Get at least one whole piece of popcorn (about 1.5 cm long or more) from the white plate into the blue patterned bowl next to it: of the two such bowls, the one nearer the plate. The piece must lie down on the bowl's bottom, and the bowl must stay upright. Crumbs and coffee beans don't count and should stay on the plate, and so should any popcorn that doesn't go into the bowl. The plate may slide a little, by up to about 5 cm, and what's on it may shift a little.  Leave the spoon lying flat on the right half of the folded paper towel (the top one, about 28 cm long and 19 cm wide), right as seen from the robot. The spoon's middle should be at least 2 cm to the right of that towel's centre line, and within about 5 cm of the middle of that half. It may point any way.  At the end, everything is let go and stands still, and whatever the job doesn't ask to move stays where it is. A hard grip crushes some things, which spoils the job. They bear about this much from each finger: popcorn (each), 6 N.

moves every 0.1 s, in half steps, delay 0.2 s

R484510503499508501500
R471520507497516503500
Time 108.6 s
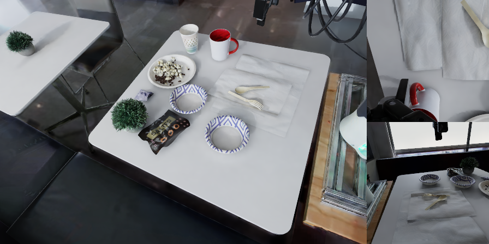C556 R551600408507598519441520422087e633499322

R445534514496524504500
R422546518495526507500
R417546521494524505500
R411552523494526505460
R408552526494526505460
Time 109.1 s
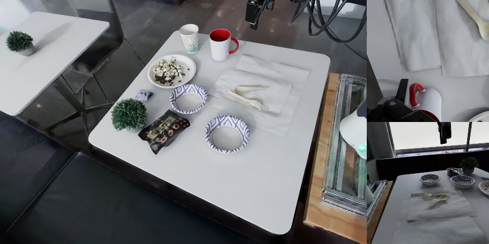C556 R546605409508598517434518427087e627497327

R404554527494526505460
R427540520494520505460
R424542520495520507460
R419542521495524507466
R410548522495526507476
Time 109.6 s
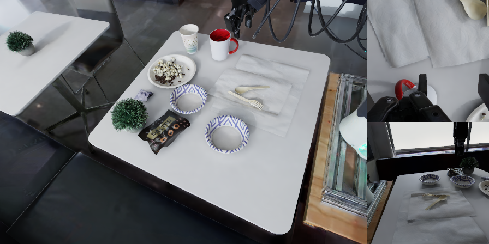C556 R533614412508599513424515436050e613497338

R427538517497520505485
R424542517495522507495
R420544518495524507500
R410548522494526508500
R427538517495520507500
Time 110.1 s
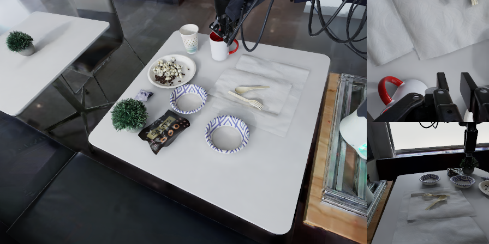C556 R522621415507599511417512446020e602499346

R422542518494522505500
R418546519495524507500
R410550522495526507500
R427540517497520505500
R424542517495520507500
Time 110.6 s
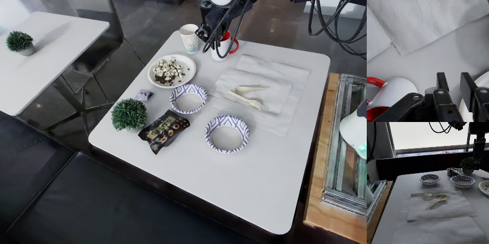C556 R510629418506600507410508457020e591504354

R420544518495522507500
R410548522495526507500
R427538517495520507500
R422544518495520507500
R419546521495522507500
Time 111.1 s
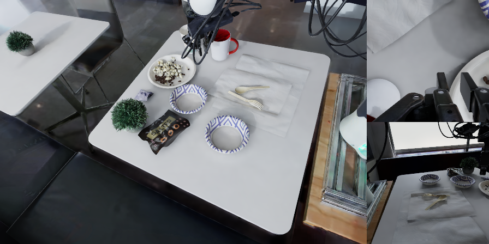C556 R498637420504600505406506468020e581510361

R410550522495524507500
R427540517497518505500
R430540517496518504500
R437536516496516504500
R438530515496516504500
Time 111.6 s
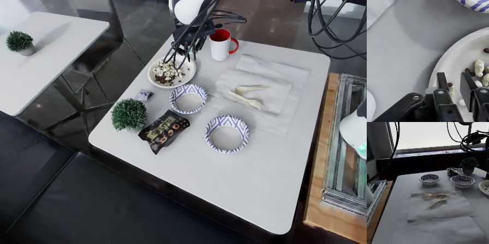C556 R486644423502600502403503478020e572519366

R445528514496516504500
R453522510496514501500
R467514505496510501500
R473512503497508500500
R477508502497506500500
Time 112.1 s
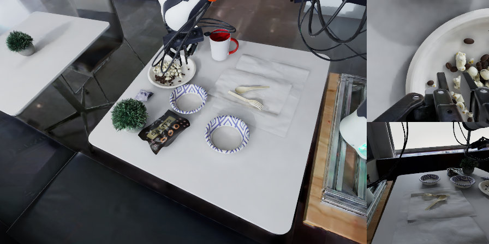C556 R478650425500600501401500484020e566526370

R479508503496506498500
R479508503496504498500
R480510502496504498500
R480510502
R486506499
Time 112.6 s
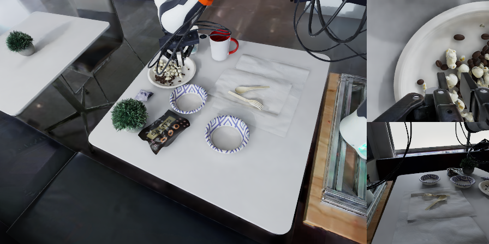C556 R474652427499600501401499486020e564529371

R490502498497504497500
R493500495497504497500
R496498496497504497500
R497498497
R500498497497504497500
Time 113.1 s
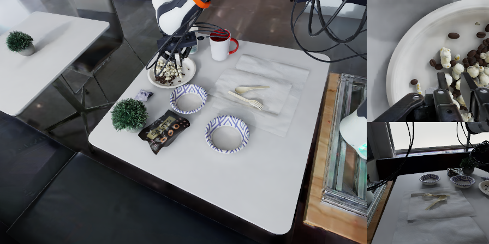C556 R472654427499600501401499485020e562531371

hold
hold
hold
hold
hold
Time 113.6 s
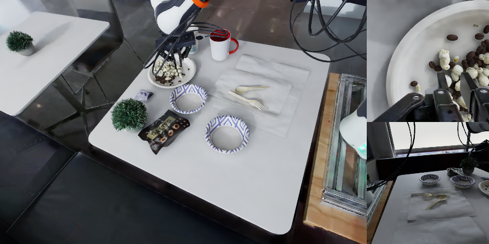C556 R472653426500600500401500487020e562531371

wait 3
R500512492
R502526485500496500500
R502540482
R502546485501494501500
R501544489501494504500
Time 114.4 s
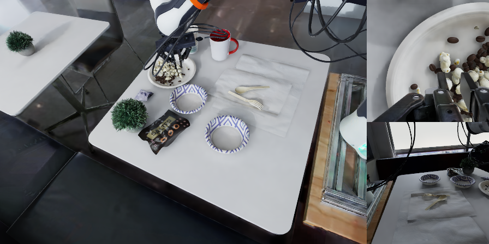C556 R472655425501600500401501487020e561532371

R499538496503494506500
R500530500503496506500
R499520501503496506500
R499518501503496506500
R499518501503496506500
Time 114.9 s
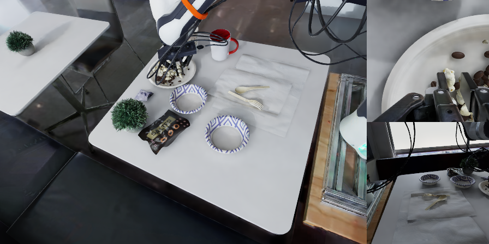C556 R472662423502600499401502486020e559535372

R497518503503496506500
R497518503503496506500
R497514503503496506500
R497512503504496504500
R497508503504496504500
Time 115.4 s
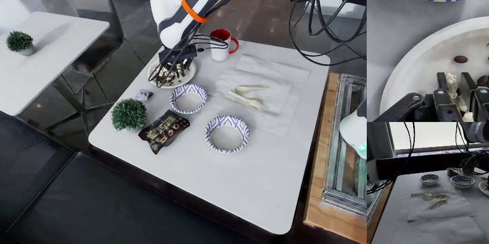C556 R473665423502600499401502486020e559536372

R496506504504496504500
R497504505504496504500
R497502505504496504500
R497502505503496506500
R497502505503496506500
R498504504503496503500
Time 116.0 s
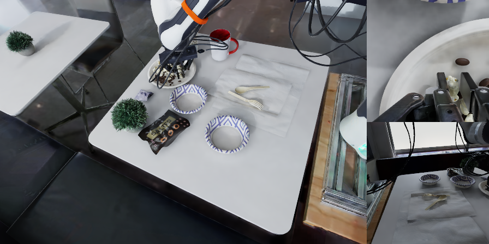C556 R473666423502600499401502486020e558537372

hold
hold
hold
hold
R503498500
